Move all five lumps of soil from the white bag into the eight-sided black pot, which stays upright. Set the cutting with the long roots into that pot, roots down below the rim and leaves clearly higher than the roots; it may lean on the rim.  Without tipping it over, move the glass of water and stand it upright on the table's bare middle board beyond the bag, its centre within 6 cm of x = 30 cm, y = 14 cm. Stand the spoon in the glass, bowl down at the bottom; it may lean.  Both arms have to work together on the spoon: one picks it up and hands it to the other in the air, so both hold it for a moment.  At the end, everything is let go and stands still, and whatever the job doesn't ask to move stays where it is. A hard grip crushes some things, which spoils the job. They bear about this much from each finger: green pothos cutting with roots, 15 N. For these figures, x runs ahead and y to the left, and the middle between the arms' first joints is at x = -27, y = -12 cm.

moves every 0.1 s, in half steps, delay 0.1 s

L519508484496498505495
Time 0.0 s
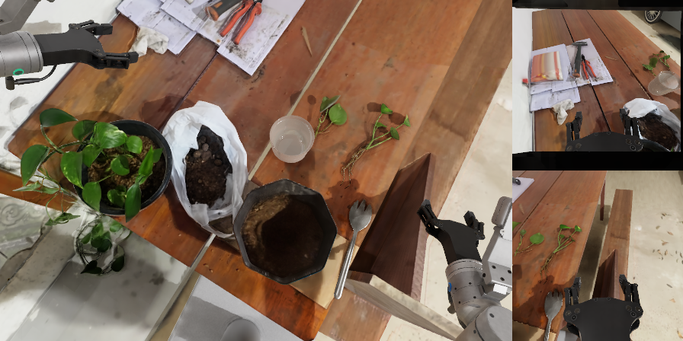C573 R588659277523560576596499471072e558647153 L439628347561558554567498426073e381625244

L537516465493496508495
L569526441487494512486
L585534426483490517488
L594552408476490527481e446398522
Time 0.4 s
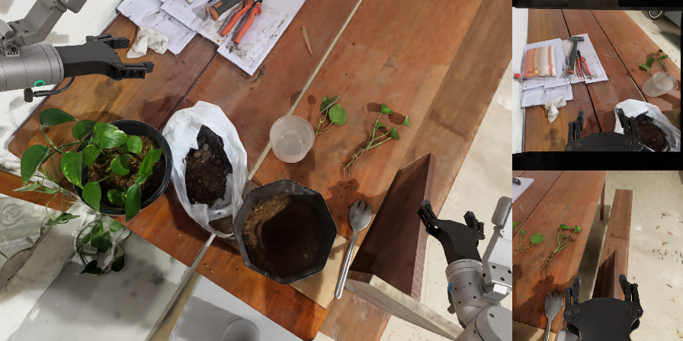C573 R588659277523560576596499471072e558647153 L449630341557563553571496429059e380622244

L607566387470488531487e467400550
L618576370466484536482e487390581
L625582354462482541488e521412609
L610610341460478542484e542446607
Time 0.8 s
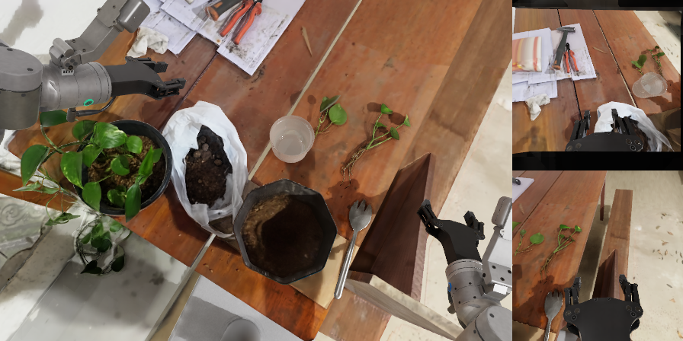C573 R588659277523560576596499471072e558647153 L467634331551570550573495432037e377613250

L589638329455474542490e560480599
L546672342461470534494e532494549
L508692359470470522500e505502504
L489662403490468503500
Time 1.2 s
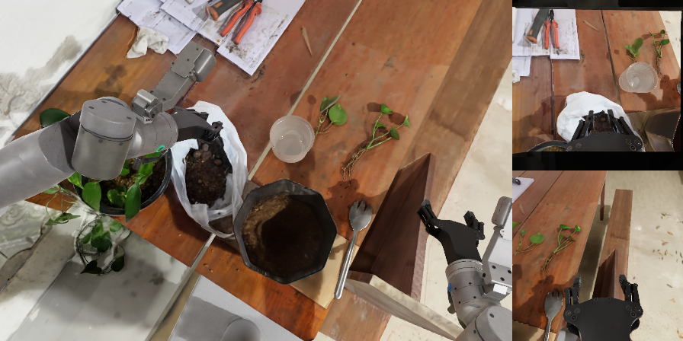C573 R588659277523560576596499471072e558647153 L478658311534582545585493448027e381611257

L482616454507464492500
L490576472508472490500
L492554476503482493500
L496526488501490498500
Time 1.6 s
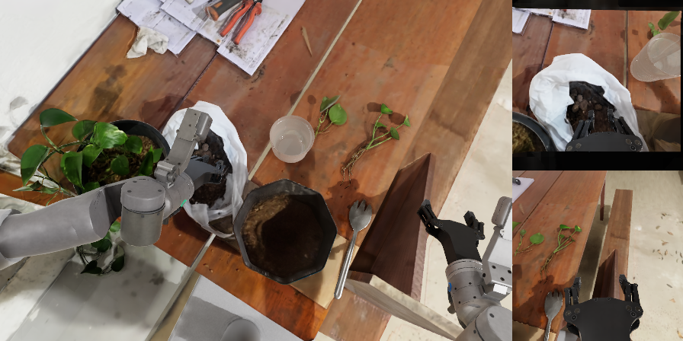C573 R588659277523560576596499471072e558647153 L474674306528577557594491466027e379616251

L500512489
L501502498
hold
hold
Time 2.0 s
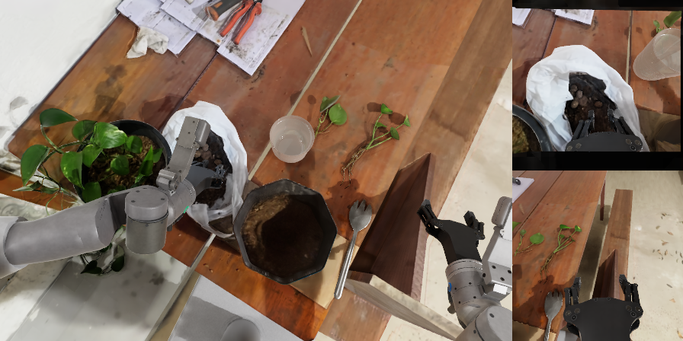C573 R588659277523560576596499471072e558647153 L474675305527578557594491468027e380618250

L506512513
L510524528
L512528529
L509526525500502500500
L506524513
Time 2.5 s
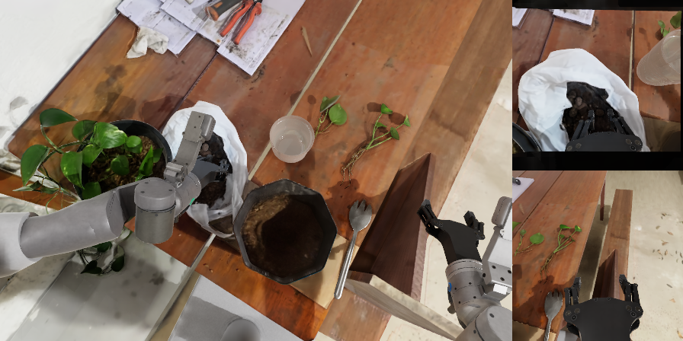C573 R588659277523560576596499471072e558647153 L477680310528577557594491467027e382621251

L500520504
L501514498500500500474
L501508498500500500474
L501504498498500499486
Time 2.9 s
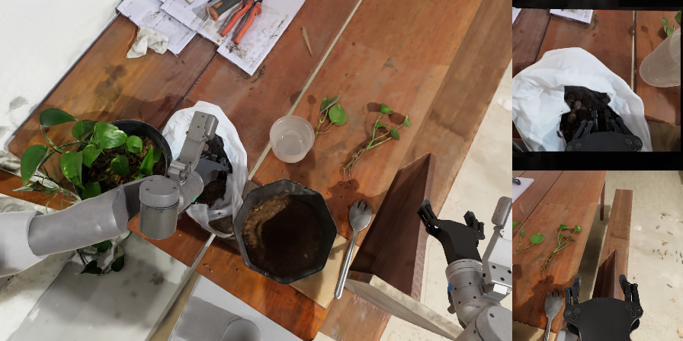C573 R588659277523560576596499471072e558647153 L477683311527577557594491467015e383622251

L501502498498500499486
L500502500500500500486
hold
hold
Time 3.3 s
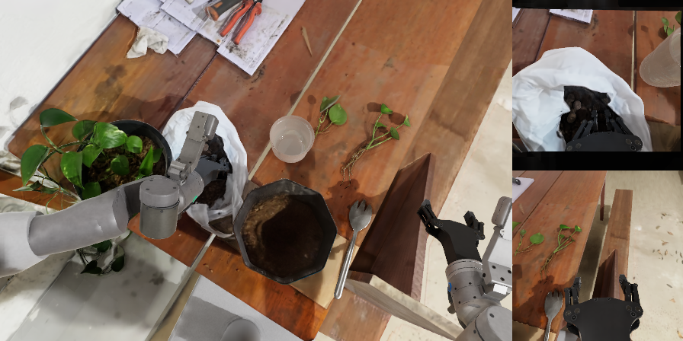C573 R588659277523560576596499471072e558647153 L477683311528577557594491467015e383622251

hold
L499484497
L499468497
L495436485497506501490
L491414475497512503490
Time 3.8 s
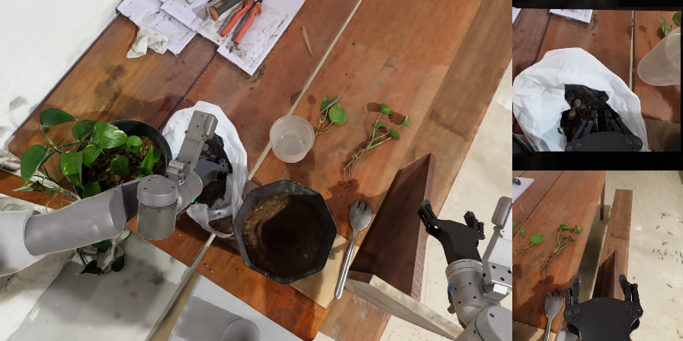C573 R588659277523560576596499471072e558647153 L476679309528579555594491466015e382620252

L500414483493528506490
L512430492486540509490
L528424494490542504490
L544416487493544497490
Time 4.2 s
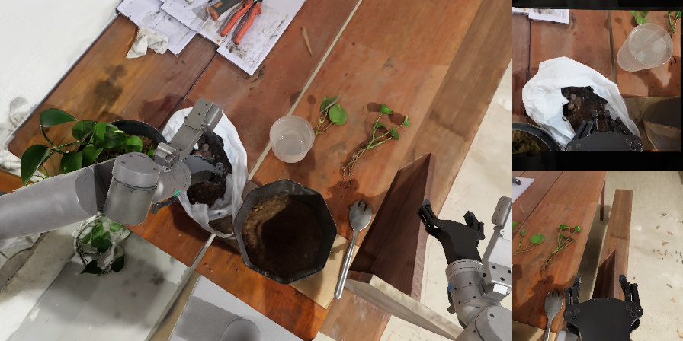C573 R588659277523560576596499471072e558647153 L478666303534585539584490447016e380611256

L557414475492546493490
L563412471493544491490
L575422452493542491490
L580436439491542494490e553482562
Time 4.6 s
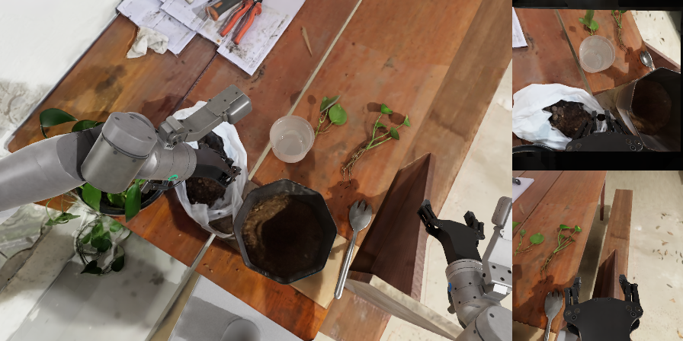C573 R588659277523560576596499471072e558647153 L492648294549586515559480421016e387610265

L581462420492538499490e560474565
L578480417495532502490
L570526416494526509490
L560562429497522514490e578508542
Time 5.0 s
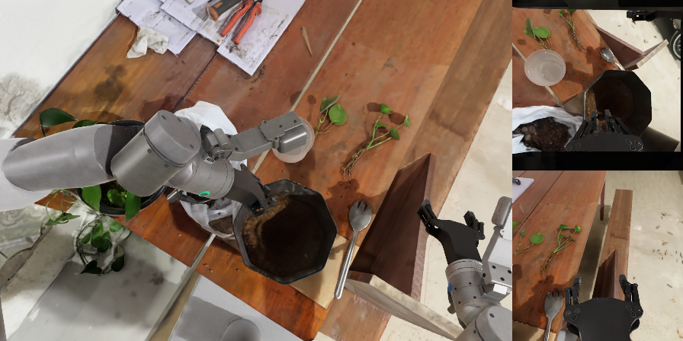C573 R588659277523560576596499471072e558647153 L507646276549587498539476411016e400609276

L537596455500514517490e559510525
L518612481503506519490
L506598490502502518490
L503574488499502513490e528506507
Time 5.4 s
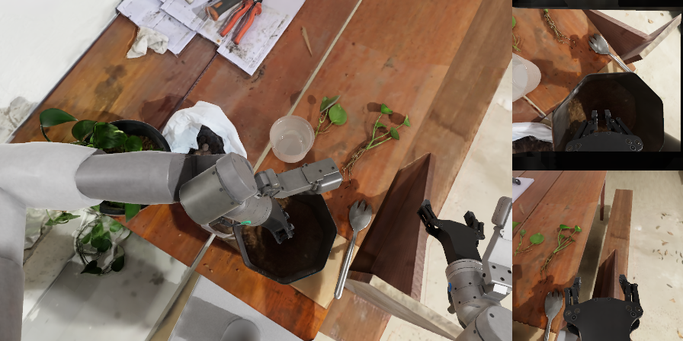C573 R588659277523560576596499471072e558647153 L513666270538593495536481409016e410612280

L501536496502500507514e512490509
L499510502501500503511
L503498503503500499509
hold
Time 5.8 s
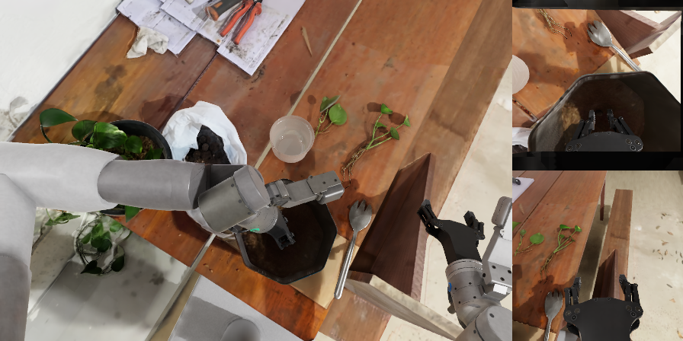C573 R588659277523560576596499471072e558647153 L513670270535594495536482409025e413613280

hold
hold
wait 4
L497472501498500495500
L495444502497500490500
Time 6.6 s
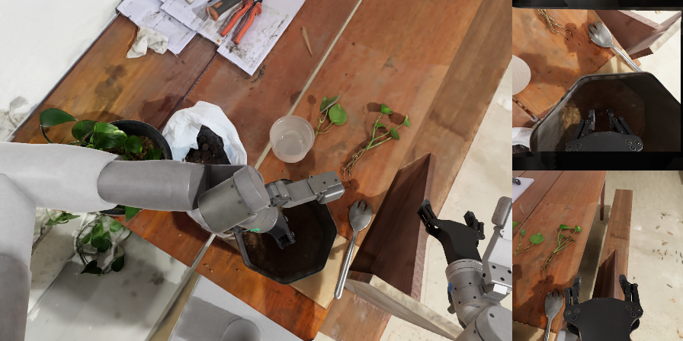C573 R588659277523560576596499471072e558647153 L513669269536593495536481409026e411610281

L493406512500498485500e461432512
L490380515498496482500e450416508
L464392552505488483500
L445416579507480481500
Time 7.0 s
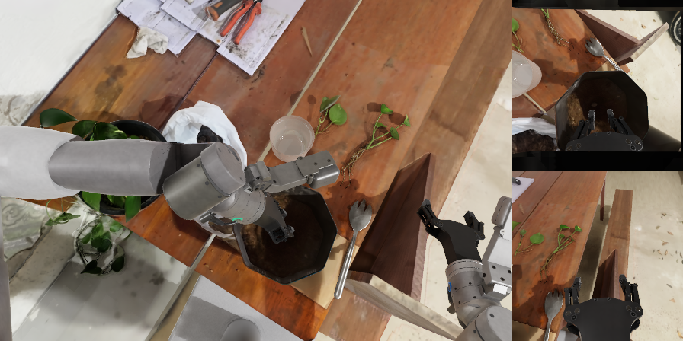C573 R588659277523560576596499471072e558647153 L510648273547588495537475410026e401600279

L425462597511472489500
L416498602512466496500e415464443
L415534589510458502500e431470445
L417552579510454506500
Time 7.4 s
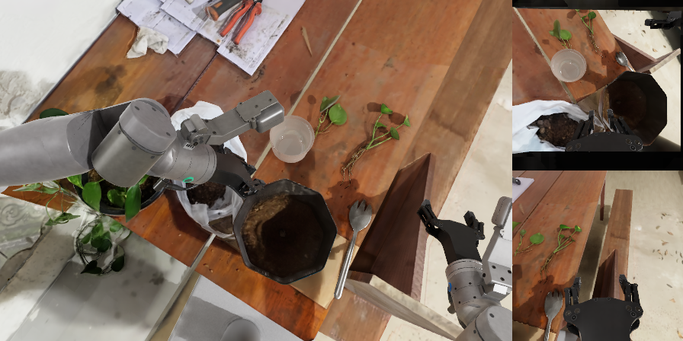C573 R588659277523560576596499471072e558647153 L494645295551585516557481420026e385594270

L425572554508452507500
L432580542509452510500
L442584527506452511500
L452582524507452509500
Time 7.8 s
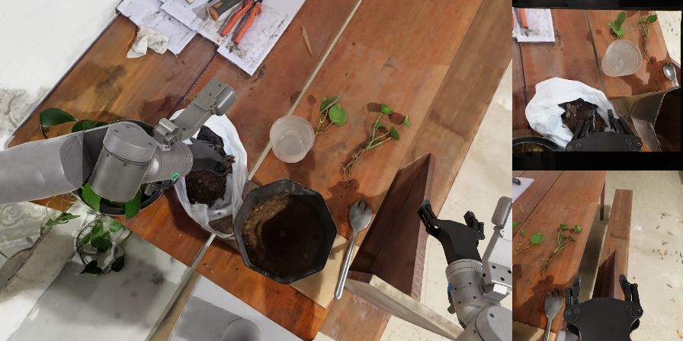C573 R588659277523560576596499471072e558647153 L479659306535585539583491446026e381595265

L471580514507454509500
L482580508505456509500
L495564502504468506500
L496548500502476505500
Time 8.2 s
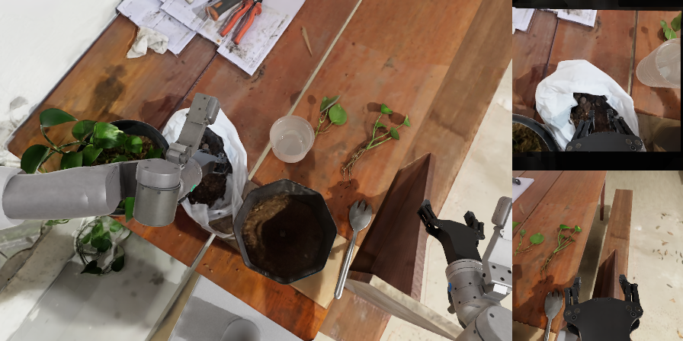C573 R588659277523560576596499471072e558647153 L475674310516583553596498474026e386602268

L500526500501488503500
L501510498
hold
hold
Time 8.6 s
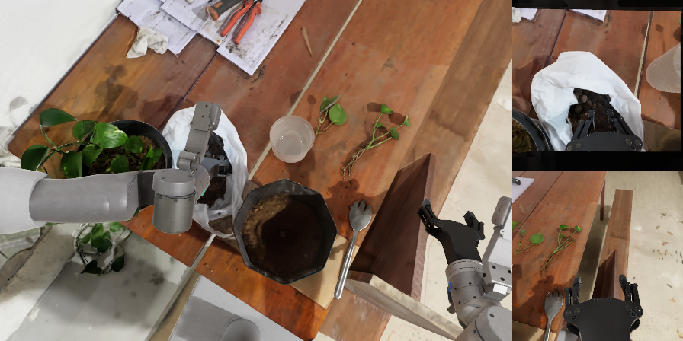C573 R588659277523560576596499471072e558647153 L475676310512583554598499479026e389606270

hold
L503514514
L509526527497502501500
L509532527
L506530524
L504526512
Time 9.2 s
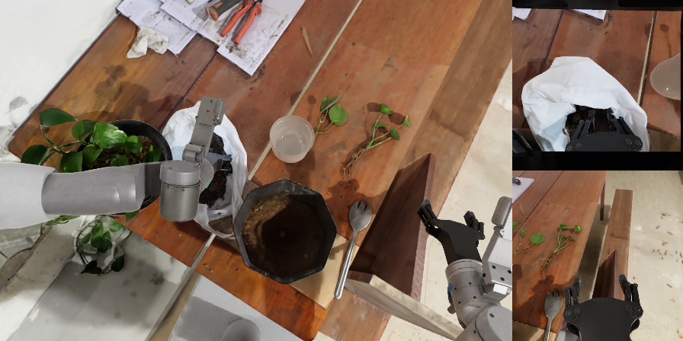C573 R588659277523560576596499471072e558647153 L476682315512584553598499478026e391608270

L501522503
L503514499500502500475
L500508500500502500475
L500504500498500499486e500490504
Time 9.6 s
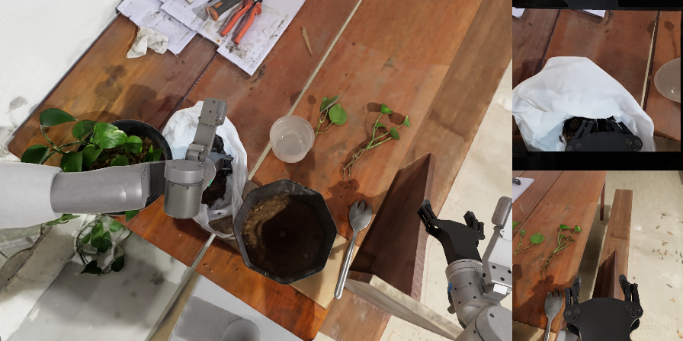C573 R588659277523560576596499471072e558647153 L476684316513584553597500477012e392608271

L500504500498500499490e502490505
L500502500500502500490
L499502497500500500490
hold
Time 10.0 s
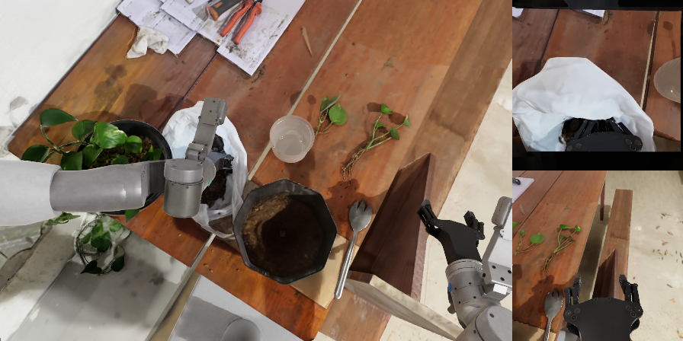C573 R588659277523560576596499471072e558647153 L476685316513584553597499477012e392607271

hold
hold
L499486497
L501468498
L500434485499510497490
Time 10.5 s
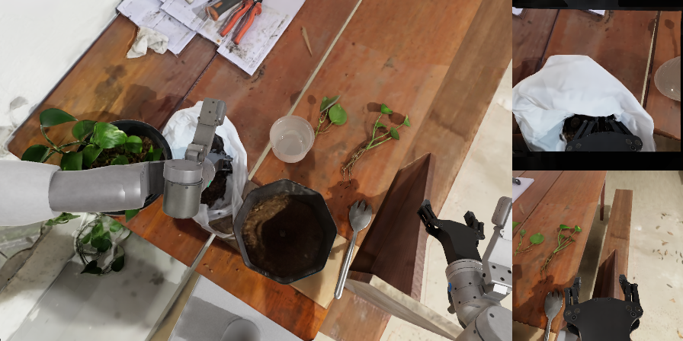C573 R588659277523560576596499471072e558647153 L476683315512585552597500478012e390605271

L498406471500516496490
L504408469498532493490
L514424471496546490490
L524426473494546489490
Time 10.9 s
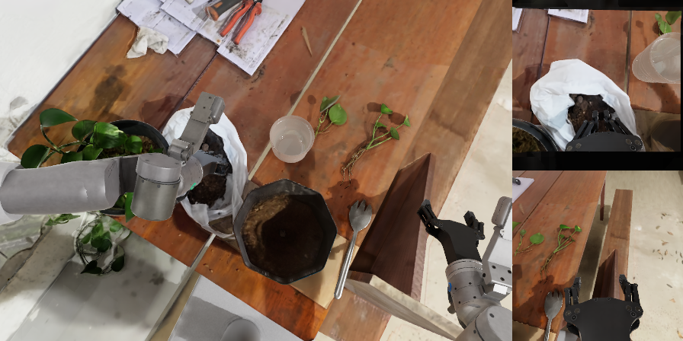C573 R588659277523560576596499471072e558647153 L477668307527586543589494455012e384597267

L538422470493546491490
L554416468494548489490
L560414468494546489490
L569422456493546491490
